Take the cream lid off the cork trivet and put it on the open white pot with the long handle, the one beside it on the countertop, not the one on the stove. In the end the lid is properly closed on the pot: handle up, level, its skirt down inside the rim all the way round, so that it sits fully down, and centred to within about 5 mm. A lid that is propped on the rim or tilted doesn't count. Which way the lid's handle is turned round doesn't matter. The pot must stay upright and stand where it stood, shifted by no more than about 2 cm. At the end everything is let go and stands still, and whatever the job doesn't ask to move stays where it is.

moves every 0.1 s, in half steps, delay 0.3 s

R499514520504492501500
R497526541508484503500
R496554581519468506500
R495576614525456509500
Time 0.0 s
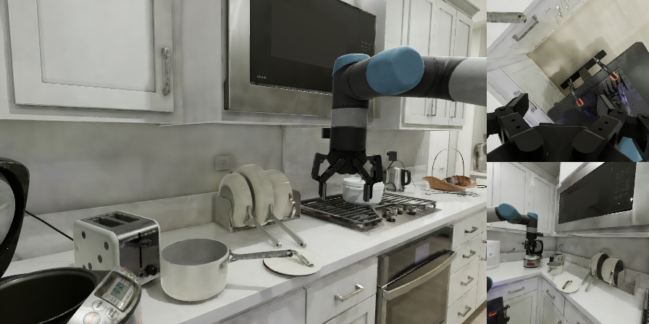C506 R555536404498600499599502488085

R493598648532444512500
R494614668538434513500
R493624682540430515500
R493628691542426515500
R493632693544424514500
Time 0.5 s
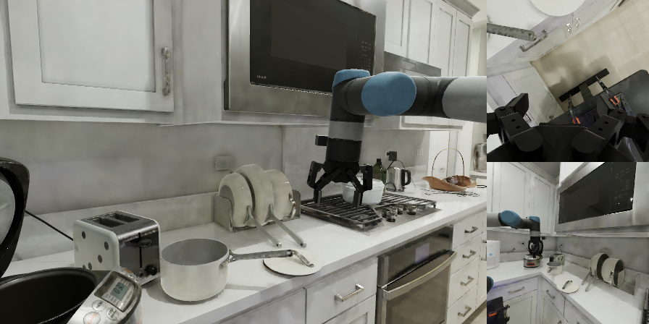C506 R553545419493599511599506509085

R493632695544424514500
R492628687542426515500
R493622676540430515500
R494610654536438513500
R495598636532446512500
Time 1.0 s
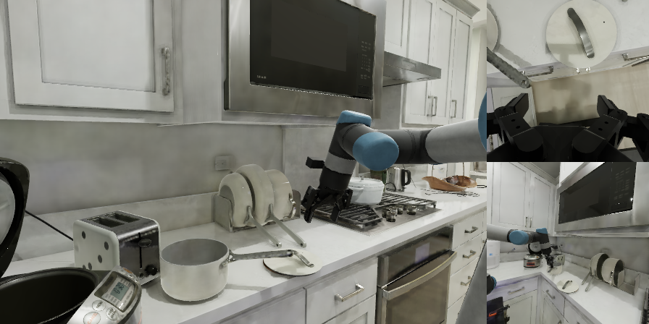C506 R552564449477594527587507548085

R498580607525456509500
R499564583519466506500
R499546555513478504500
R500530532506486503500
R500518518504492501500
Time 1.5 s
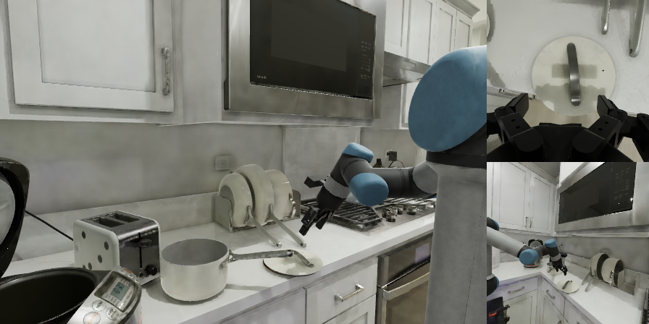C506 R551578470463586534569502572085

R501510508
R501506504
R502504502
R502504500
hold
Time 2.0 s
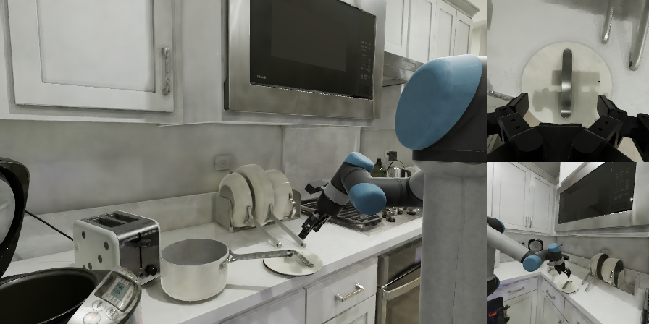C506 R551581474460585535565500576085

hold
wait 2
R487520512
R475538523
R462558535498502500492
R453572542500502500492
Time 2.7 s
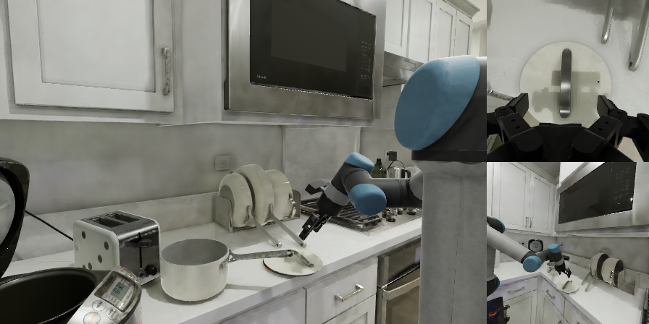C506 R551582474459585535564500576085

R453576542500502500486
R453576542500502500486
R458570536500502500488
R462566533500500500489
R467556526500500500491
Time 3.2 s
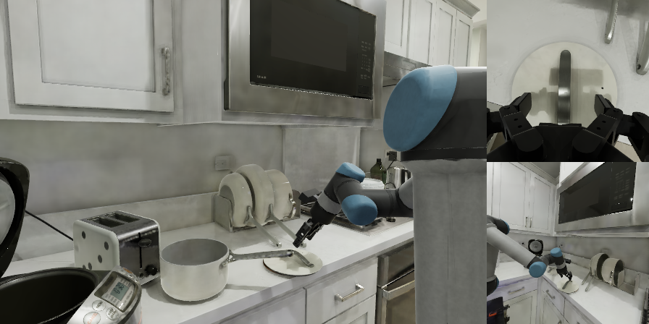C506 R545593480460585534565500576075

R471548524502500500492
R476536517502500500495
R480526515502500500495
R485518510500500500488
R489510507500500500488
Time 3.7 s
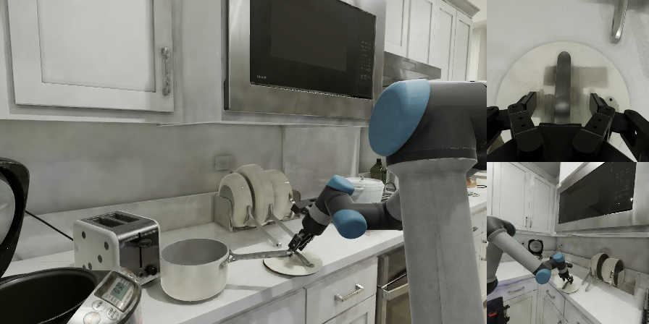C506 R541601484460585534566500575063

R493504505500500500460
R494500503500500500460
R494498503502500500460
R494498503502500500460
R496498502502500500461
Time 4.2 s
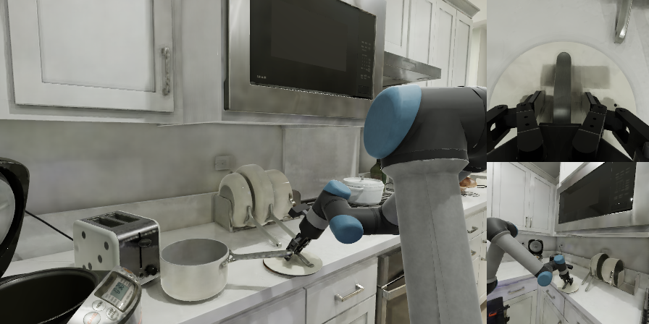C506 R540603485460585534566501575051

R496498501500500500475
R498500500500500500481
R500500500500500500481
R500500500500500500481
hold
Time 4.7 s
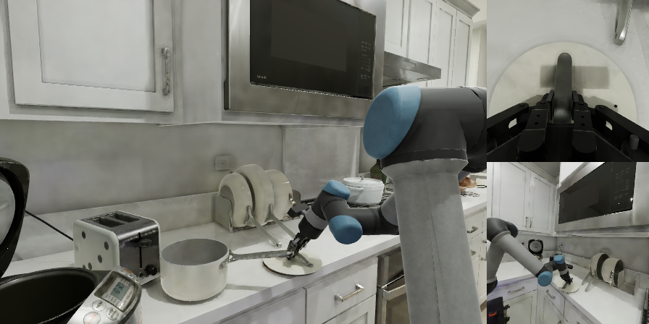C506 R539603485460585535566500575020

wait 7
R500478500
R500456500
R496416499500498500490
R492380497500496500490
R468350486500492500490
R444332475502488500490
R406340458502484500490
R373356442502482500490
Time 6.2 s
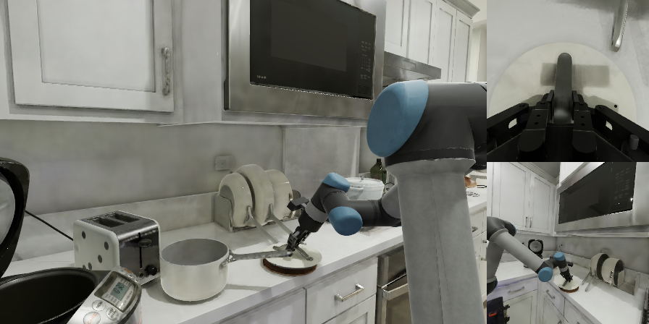C506 R538591485460585534565501576020

R346386429502482500490
R326414422502482500490
R315442415500482500490
R309462412500482502490
R311478414500482502490
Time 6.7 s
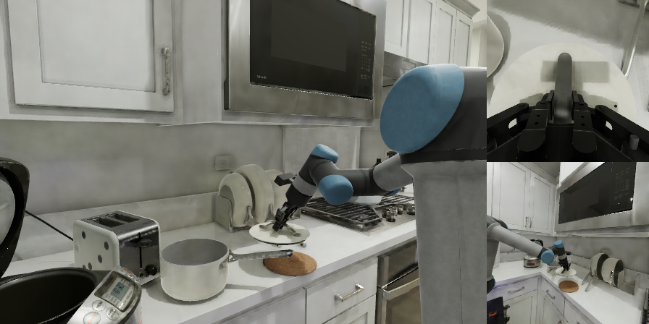C506 R519572477457585530558500582020

R315490415500484502490
R333498425502486500490
R352500433502486500490
R380502447502490500490
R406502458500494500490
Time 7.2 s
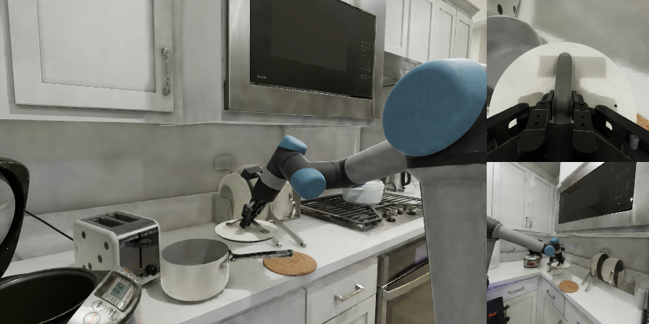C506 R492569464454585526550500586020

R436500472
R459500483
R477498491
R487498496
R494498499
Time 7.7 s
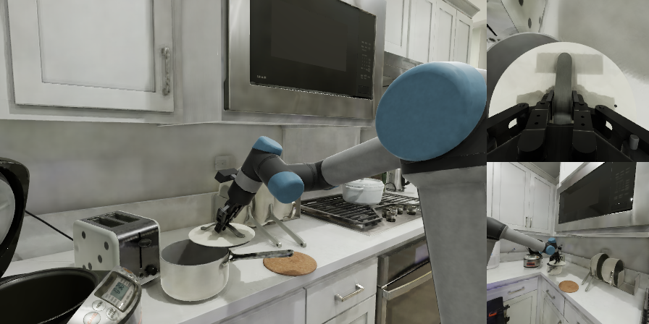C506 R479570458454585525548500588020

R496498499
R498498500
hold
hold
hold
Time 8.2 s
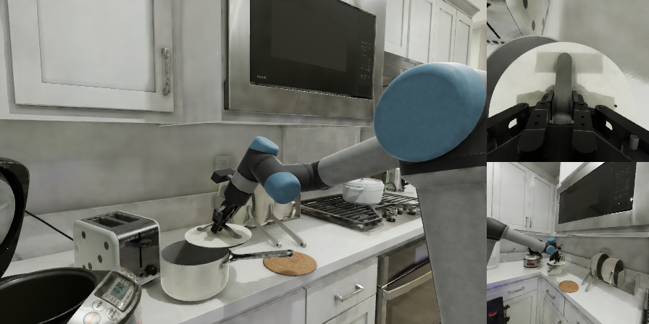C506 R478570458453585525548500588020

hold
R491504495503500496490
R483510490505500493490
R465518482506500487490
R450524474508498485490
R440526470508500483490
R435526466508500485490
R438524470506500487490
R444520471505500491490
R448514474
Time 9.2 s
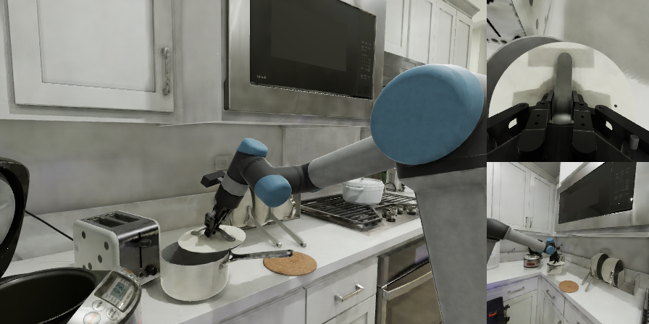C506 R471573455459587528547494588020

R455510478
R459506481
R465504482
R474504487498500502490
R481506490
